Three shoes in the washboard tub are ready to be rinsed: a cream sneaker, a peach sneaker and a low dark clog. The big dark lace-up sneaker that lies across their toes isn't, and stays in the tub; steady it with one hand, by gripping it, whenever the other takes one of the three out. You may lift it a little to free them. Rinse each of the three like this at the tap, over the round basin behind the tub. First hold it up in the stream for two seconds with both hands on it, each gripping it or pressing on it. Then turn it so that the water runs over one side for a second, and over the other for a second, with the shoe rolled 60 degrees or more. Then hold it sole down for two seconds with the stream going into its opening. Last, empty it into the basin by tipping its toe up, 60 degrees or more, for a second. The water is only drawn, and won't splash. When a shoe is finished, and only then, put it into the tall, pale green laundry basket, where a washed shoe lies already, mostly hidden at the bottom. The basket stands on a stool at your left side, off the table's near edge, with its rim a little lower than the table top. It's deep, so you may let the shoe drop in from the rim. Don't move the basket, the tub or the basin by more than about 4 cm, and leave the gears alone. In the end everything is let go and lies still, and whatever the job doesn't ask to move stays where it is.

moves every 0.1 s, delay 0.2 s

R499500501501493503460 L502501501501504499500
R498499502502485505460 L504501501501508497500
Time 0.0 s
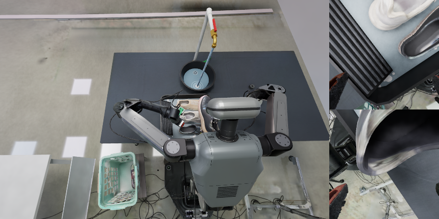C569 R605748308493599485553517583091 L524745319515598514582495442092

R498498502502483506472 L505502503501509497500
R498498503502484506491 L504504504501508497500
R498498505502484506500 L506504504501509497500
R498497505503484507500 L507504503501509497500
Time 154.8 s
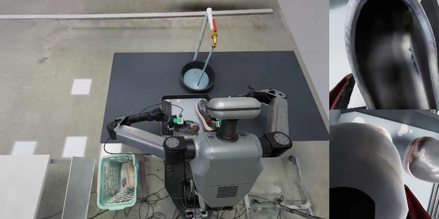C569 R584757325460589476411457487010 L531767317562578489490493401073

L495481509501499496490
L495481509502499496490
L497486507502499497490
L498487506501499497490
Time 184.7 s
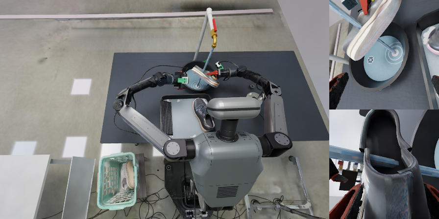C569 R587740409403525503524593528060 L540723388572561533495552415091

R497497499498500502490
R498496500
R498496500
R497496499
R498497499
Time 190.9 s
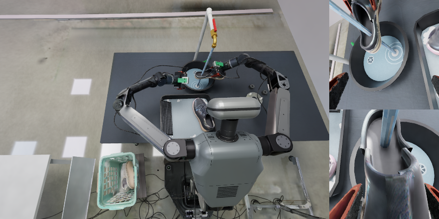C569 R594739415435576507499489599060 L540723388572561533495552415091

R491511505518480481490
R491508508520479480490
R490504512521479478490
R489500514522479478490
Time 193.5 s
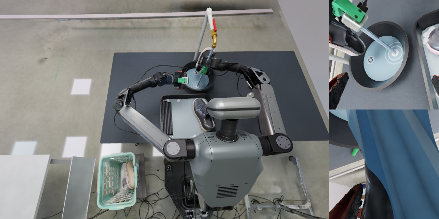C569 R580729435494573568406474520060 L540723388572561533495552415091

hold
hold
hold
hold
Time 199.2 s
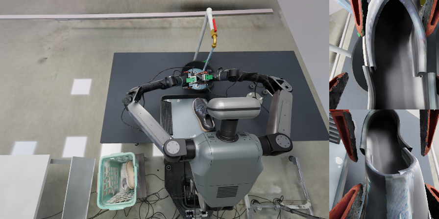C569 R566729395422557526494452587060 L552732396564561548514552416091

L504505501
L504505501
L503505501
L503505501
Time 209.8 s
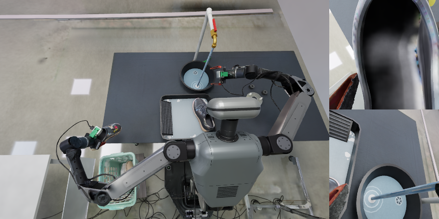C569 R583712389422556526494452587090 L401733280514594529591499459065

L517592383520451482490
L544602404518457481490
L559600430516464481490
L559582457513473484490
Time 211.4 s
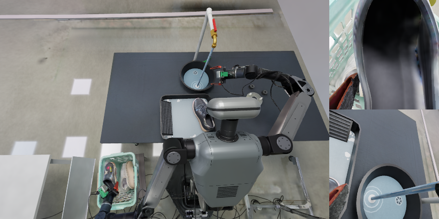C569 R583712389422556526494452587090 L416788218496574567579461548065

hold
L501500500500500500527
L500500500500500500527
L501501499500500500522
L502502497499499500505
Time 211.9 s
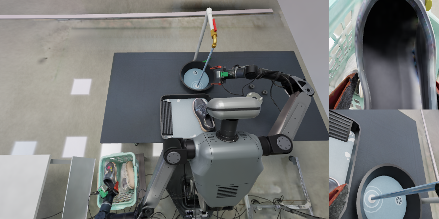C569 R583712389422556526494452587090 L415787218496574567579461547078

L502502498
L502502498
L502502497
L501495499
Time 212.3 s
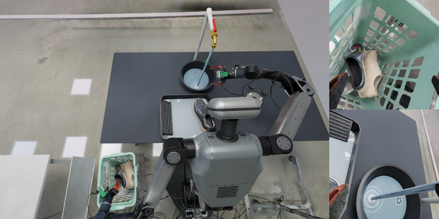C569 R583712389422556526494452587090 L415787219495574567580462547091

L501489499
L500485499
L500484497
L500483497
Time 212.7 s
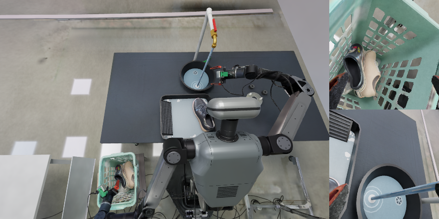C569 R583712389422556526494452587090 L415785219495573568579461547091

L501484496
L501484496
L501484497
L500483497
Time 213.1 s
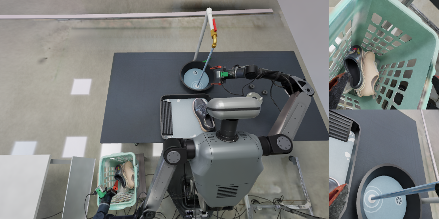C569 R583712389422556526494452587090 L415779219495573568579461547091

L500484497
L501490496
L501496497
L500498498
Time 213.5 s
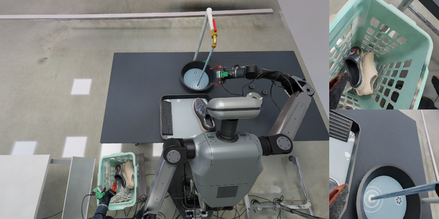C569 R583712389422556526494452587090 L415773219495574568579462547091

hold
hold
hold
hold
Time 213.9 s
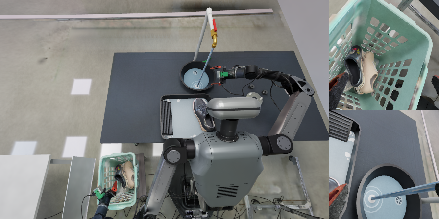C569 R583712389422556526494452587090 L415773218495574567579462547091

hold
hold
hold
hold
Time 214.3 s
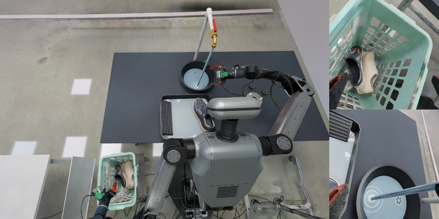C569 R583712389422556526494452587090 L415772218495574567579462548091

hold
hold
hold
hold
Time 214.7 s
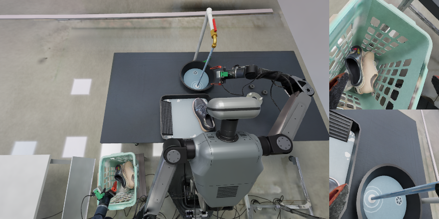C569 R583712389422556526494452587090 L415772218495574567579462548091

done
